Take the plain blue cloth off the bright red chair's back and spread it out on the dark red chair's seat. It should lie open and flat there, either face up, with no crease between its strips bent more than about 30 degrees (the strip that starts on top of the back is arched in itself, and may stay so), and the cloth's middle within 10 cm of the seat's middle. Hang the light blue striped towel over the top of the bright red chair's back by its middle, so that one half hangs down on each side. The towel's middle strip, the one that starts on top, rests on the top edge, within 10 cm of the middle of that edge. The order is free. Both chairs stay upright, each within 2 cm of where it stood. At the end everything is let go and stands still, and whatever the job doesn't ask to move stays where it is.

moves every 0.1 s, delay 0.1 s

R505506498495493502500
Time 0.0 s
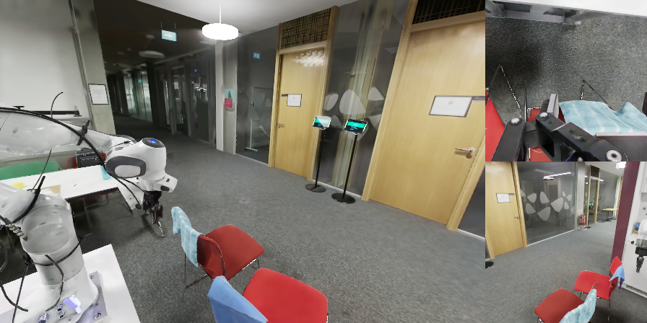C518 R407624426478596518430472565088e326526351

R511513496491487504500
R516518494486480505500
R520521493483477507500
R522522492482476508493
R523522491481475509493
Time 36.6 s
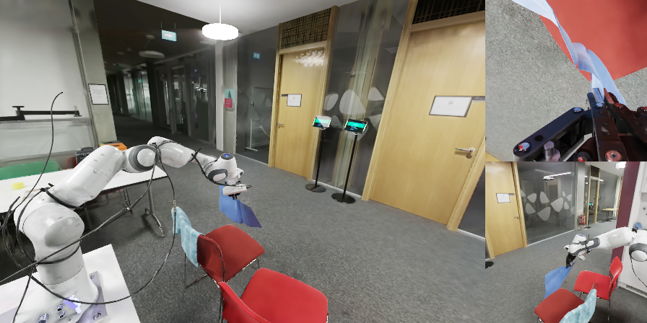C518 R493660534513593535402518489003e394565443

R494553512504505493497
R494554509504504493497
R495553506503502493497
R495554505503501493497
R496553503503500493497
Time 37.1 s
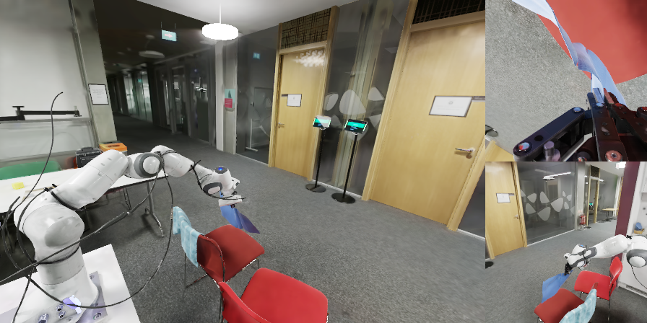C518 R490677539520590539403523495003e394573446

R497551503504500493497
R499539502503500494497
R501533502503500495497
R502528503502500495497
R502525504502500495497
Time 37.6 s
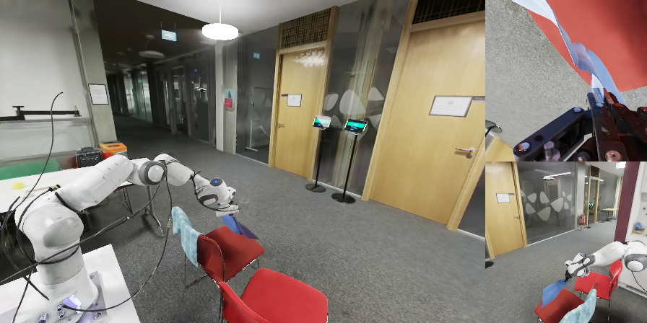C518 R488692539524588541404528496003e396581448

R502524504502500495497
R502523504502500496497
R502521504502500496497
R503519503502500496497
R503517503502500496497
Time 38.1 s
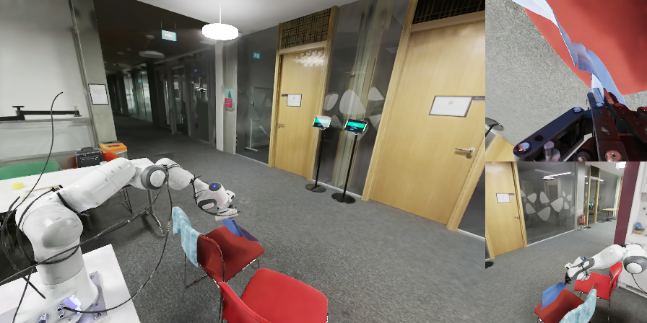C518 R487698539525587543405530496003e397586448

R502517503502500496497
R502516502502500496497
R502514502501500496497
R502512501501500497497
R502509501500500497497
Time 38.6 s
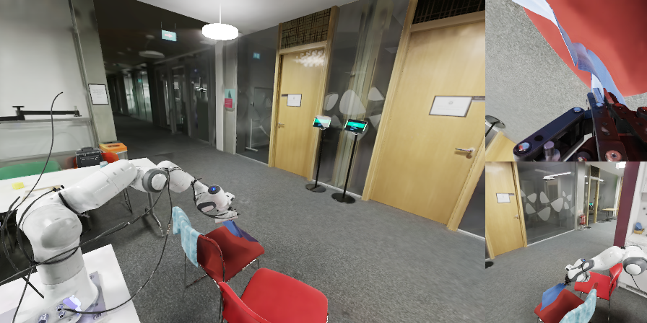C518 R487701540526586544405531497003e397588448

R502508501500500497497
R502508501500500497497
R502508500500500497497
R502508500
R501506501
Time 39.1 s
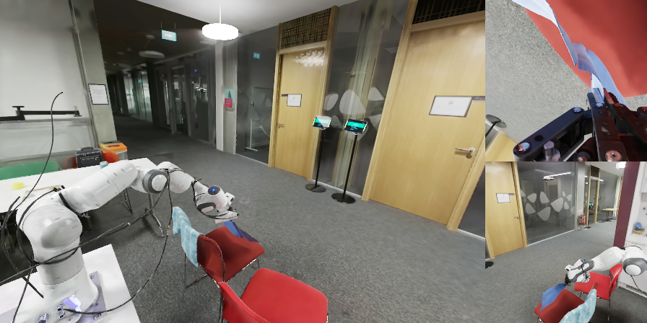C518 R488702540527585544405532497003e397589448

R500503501
hold
R499498501
R499498501
R499498500
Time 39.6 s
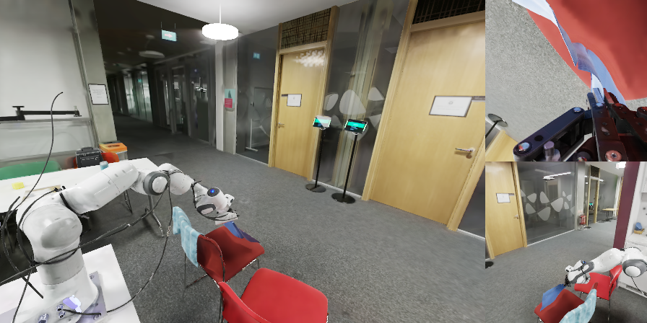C518 R488703540529585544406534497003e397592448

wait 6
R499506498
R499513498
R499520498
R500526499
R500525500495500497514
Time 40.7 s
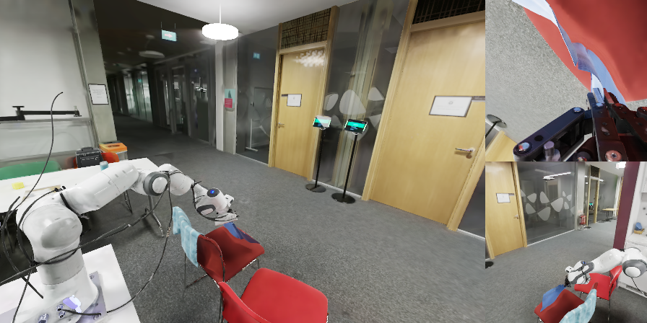C518 R487705540528585544406533496003e397593449

R501522502490500493510
R501520502485500490521
R497520505482500489511
R491522503484494493521
R488524500487489498512
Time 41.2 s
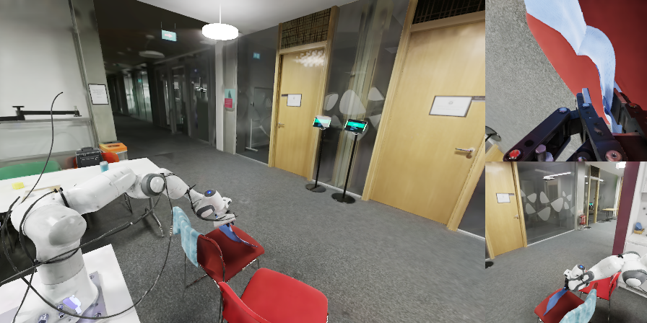C518 R487712539535588532409540490025e391599452

R486526495490485503519
R488525491492483507510
R485526492494480509516
R483527493494479509509
R482526493494480509516
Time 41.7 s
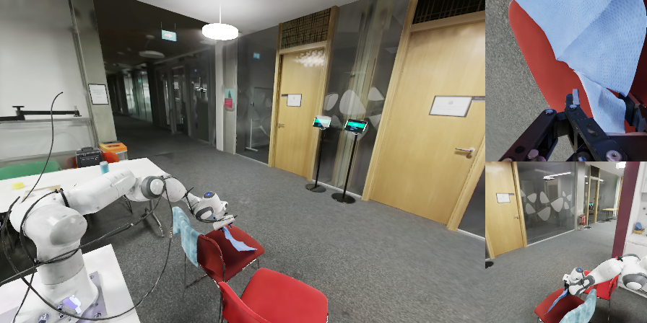C518 R480721537528592528412536469049e391603452

R483524494495483508509
R485521496496485507508
R490516498497490505500
R493515498497491505509
R494514498497493504509
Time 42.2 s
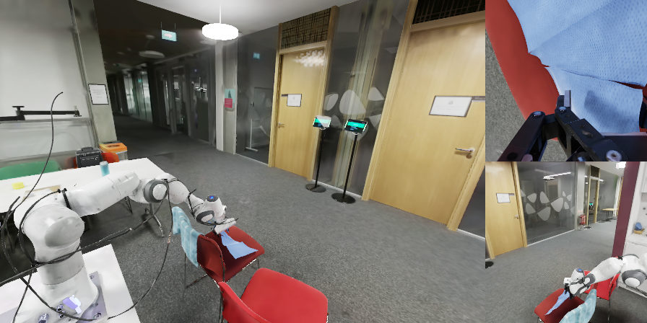C518 R475728534516595527417528452063e395604450

R495514497497493504506
R496514497497494504500
R496514497498494504500
R497514497498494504500
R497514497498494503500
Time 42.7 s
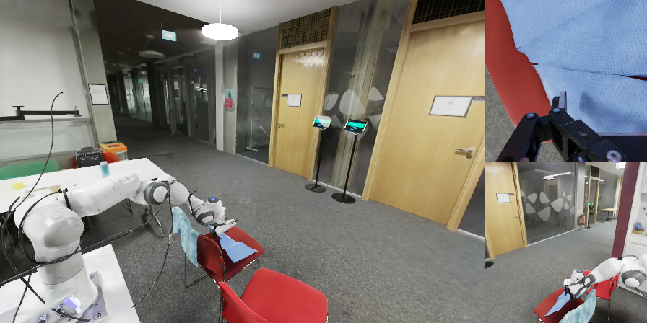C518 R472731534512596525420524445071e395606449

R499511498498496503500
R500508499498497502500
R501506499499498502500
R501505499
R501505498
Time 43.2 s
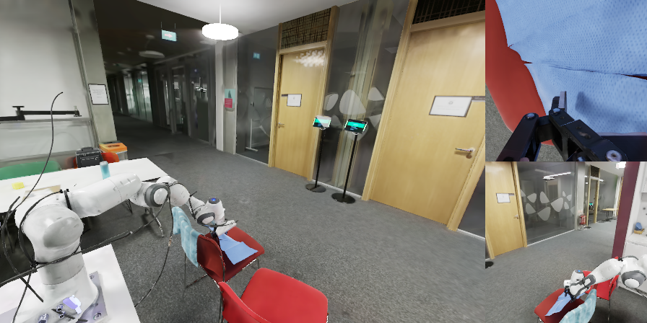C518 R471733533510596525422523442071e396607449

R501505498
R502504499
R502503499
hold
hold
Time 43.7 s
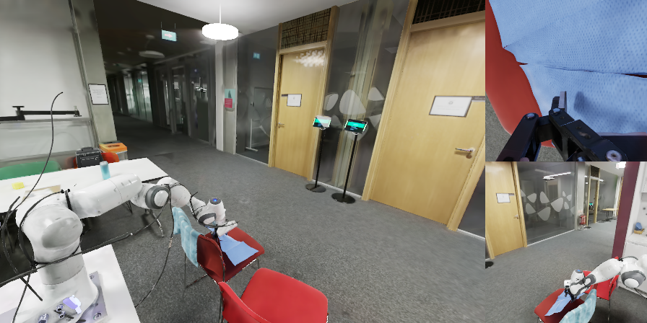C518 R472734533508597524422521441071e397609448

R498500501
R498500501
hold
hold
hold
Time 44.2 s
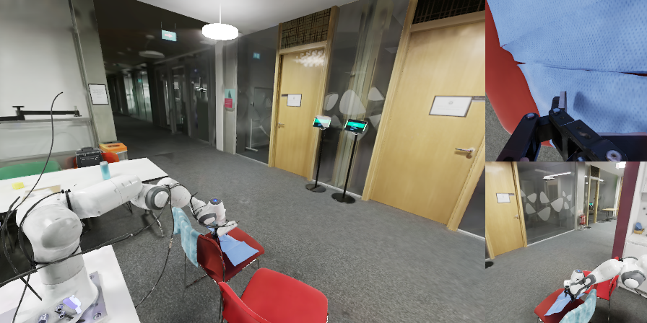C518 R472734533508597524422521441071e397610447

R496506497498498501500
R492513495497496503500
R489519494497495503505
R490522493498494503505
R491523492498495503500
R492523492498497503500
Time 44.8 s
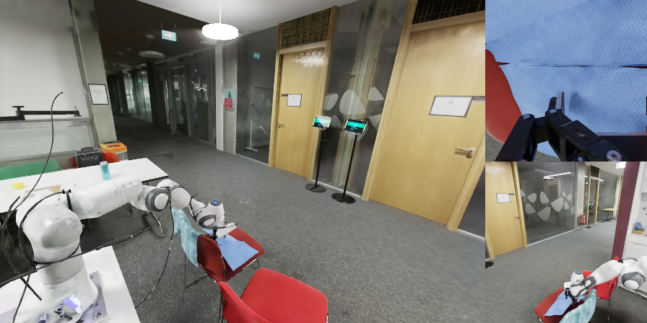C518 R468739531504598521424516437076e397612447

R494523492497498504500
R494522493497499505500
R497516496498500504500
R499515497498501503500
R500513498
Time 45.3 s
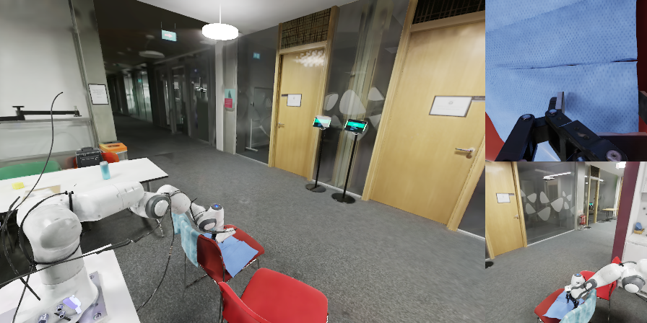C518 R464747527498599517425509434076e398619445

R500513499499501502500
R500512499
R499509498499502501500
R498507497
R497504498
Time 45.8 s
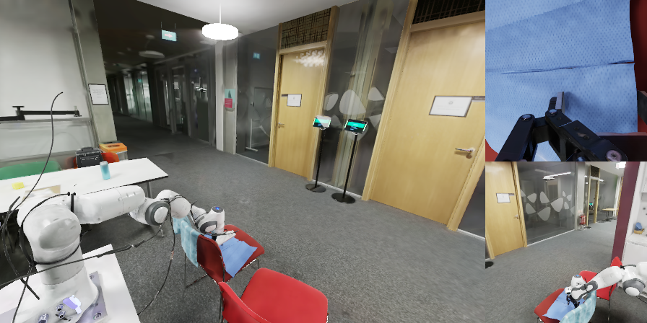C518 R463751526495599515426507434076e398625442

R496502497
R495502497
R495501497e503490502
R496500497e503490502
R499498498
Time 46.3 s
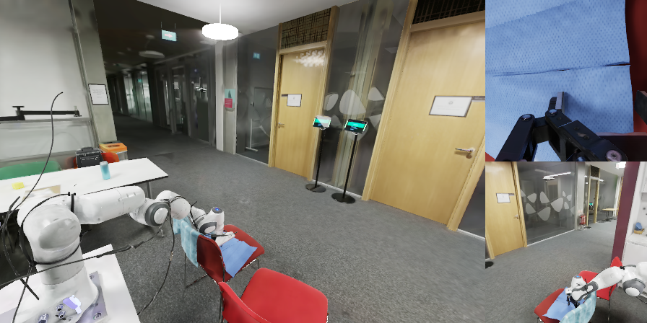C518 R462753525495599514426506433076e398625442

R500497498
R501496499
R500496499
R499497497
R497500494
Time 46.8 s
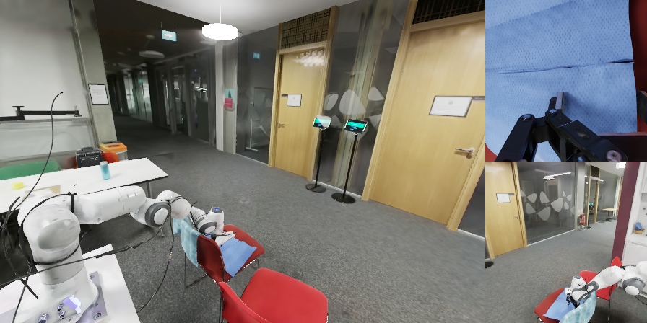C518 R463752527496599516425508434076e398624442

R496504492
R497505493
R498505495
R499503498
hold
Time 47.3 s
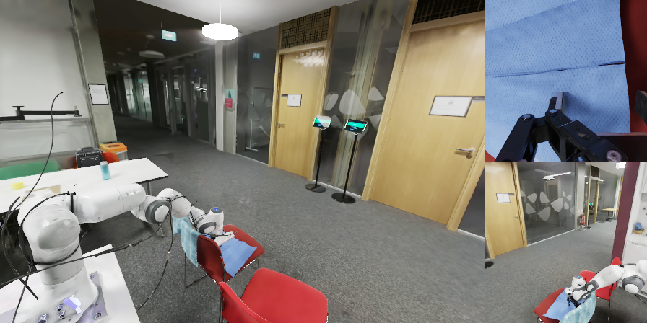C518 R462752525495599515424506435076e398622443

hold
R501499502
R501500502
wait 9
R500502499
R501488500
R501473501
R502457501499500500505
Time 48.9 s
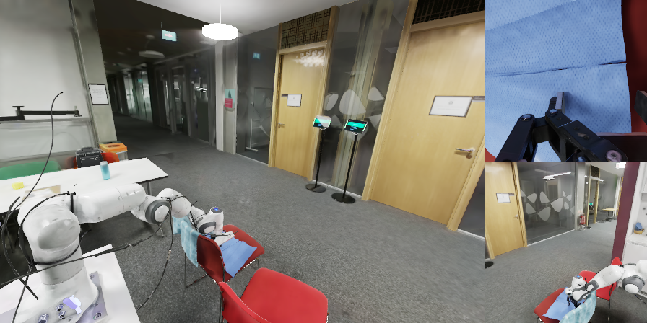C518 R462751525496599515424507435076e399620443

R502445499499500501505
R501432494498501501506
R500425488497502501500
R498419483495503501500
R496416479495504502500
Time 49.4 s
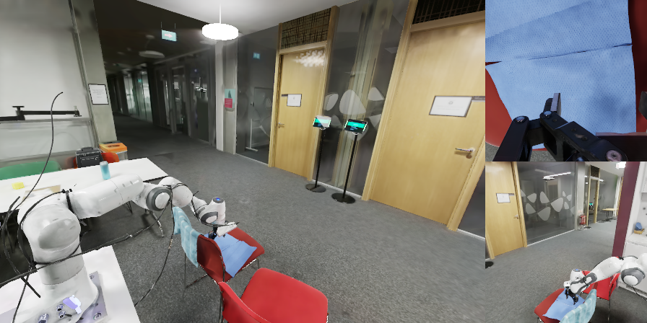C518 R467733529498599516424509436083e399606446

R493415476494505503500
R492416475494506503500
R491416474494506503500
R491417474494506503500e487422486
R491418475494505503506e487427483
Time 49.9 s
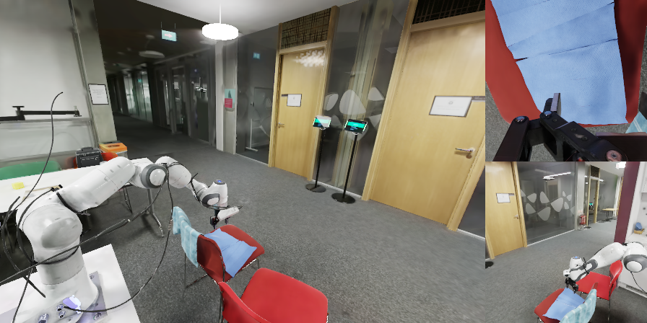C518 R471705527500599512420507440083e397582447

R491418475495505503506
R490441478496504503500
R488464481497502503500
R486485484498501503500
R486497487498500502500
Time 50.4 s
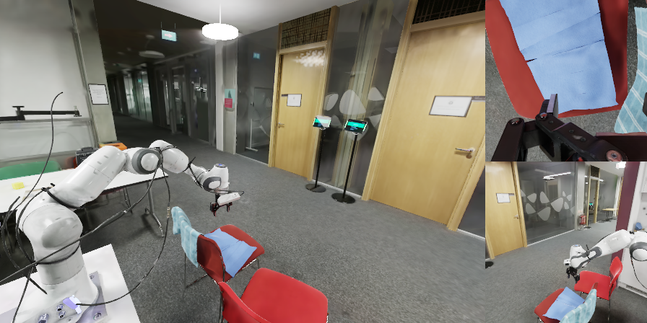C518 R472682524500600509417505444088e395566443

R488500489
R490497492
R493494494
R495493496
R498494497
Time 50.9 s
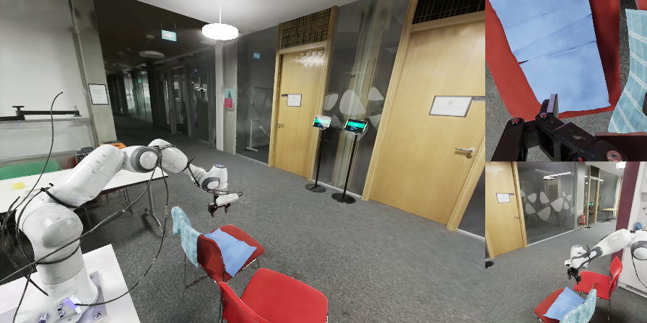C518 R469682521498600507417503444088e394564442

R499497498
hold
R501502500
R502503502
R502503502
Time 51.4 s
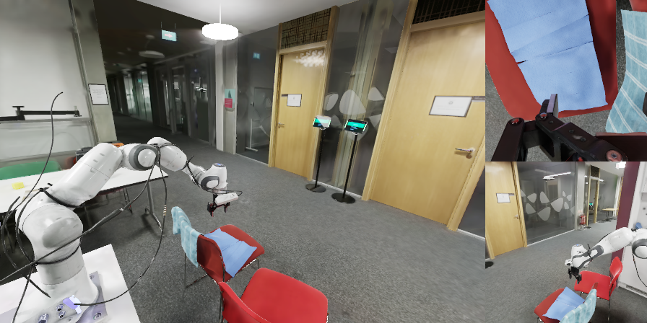C518 R468681520498600507417502444088e393561442

R502502503
R502502503
R502502503
R502502502
R503502502
R489497501500501500495
R475492500499503499495
R464488499498504499500
R454483496497505499500
R449478492497505500500
